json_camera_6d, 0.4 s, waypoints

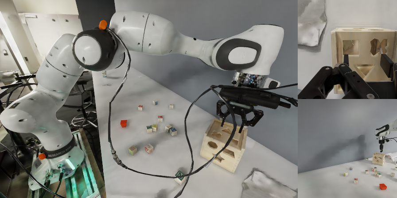R 327 111 479, -2 91 41, -77 -27 57, 56. Camera 513, -4 -89 -45
{"arm": {"position": [0.327, 0.111, 0.479], "rotation": [-0.634, 0.303, -0.712, -0.773, -0.273, 0.572], "gripper": 0.056}}

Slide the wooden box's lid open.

{"arm": {"position": [0.351, 0.105, 0.517], "rotation": [-0.637, 0.294, -0.713, -0.771, -0.262, 0.580], "gripper": 0.056}}
